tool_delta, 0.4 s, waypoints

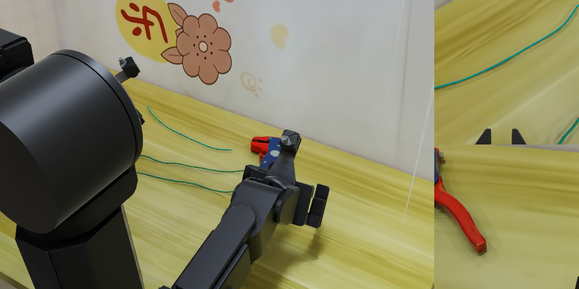R 128 675 826, 40 50 77, 89 -1 -45, 92. L -155 663 1032, 67 63 39, 39 16 -91, 13. Camera 736, 0 57 82, 100 0 0

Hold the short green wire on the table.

R519468541517486487499 L543517546468476535501
